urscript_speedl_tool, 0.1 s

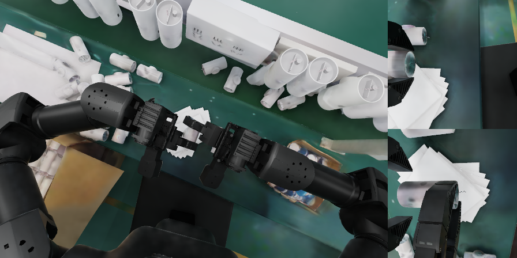R 11 659 67, -34 88 32, -84 -44 32, 73. L -25 665 0, 38 91 -14, -85 40 33, 43. Camera 764, 0 100 8, 100 0 0

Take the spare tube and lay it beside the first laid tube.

speedl(in_tool([0.003, 0.001, 0.014, 0.00, 0.00, 0.00]), a=5) # right
rq_move(79) # right
speedl(in_tool([0.000, 0.000, 0.000, 0.00, 0.00, 0.00]), a=5) # left
rq_move(169) # left
